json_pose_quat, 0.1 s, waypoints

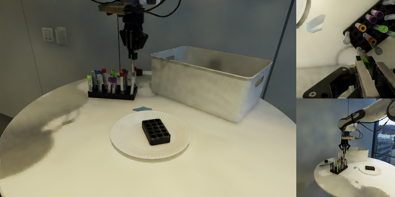R 604 -21 163, -1 1 -100, 41 91 1, 15. Camera -57 -355 346, 83 34 -44, 39 -92 3
{"arm": {"position": [0.604, -0.021, 0.163], "rotation": [0.009, -0.207, -0.978, -0.005], "gripper": 0.015}}

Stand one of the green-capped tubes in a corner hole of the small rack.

{"arm": {"position": [0.579, -0.042, 0.195], "rotation": [0.000, -0.207, -0.978, 0.000], "gripper": 0.000}}
